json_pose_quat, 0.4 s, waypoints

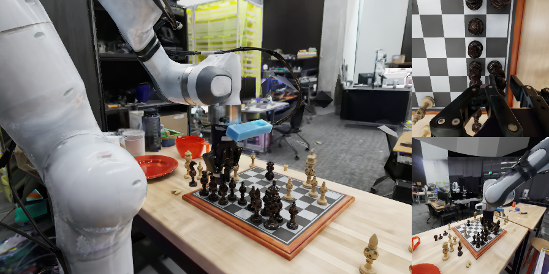R 377 81 96, -1 0 -100, -100 0 1, 25. Camera -104 -389 395, 64 72 -25, 75 -67 -1
{"arm": {"position": [0.377, 0.081, 0.096], "rotation": [0.002, 0.707, -0.708, -0.003], "gripper": 0.025}}

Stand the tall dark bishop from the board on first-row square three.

{"arm": {"position": [0.376, 0.080, 0.133], "rotation": [-0.001, 0.706, -0.708, -0.001]}}
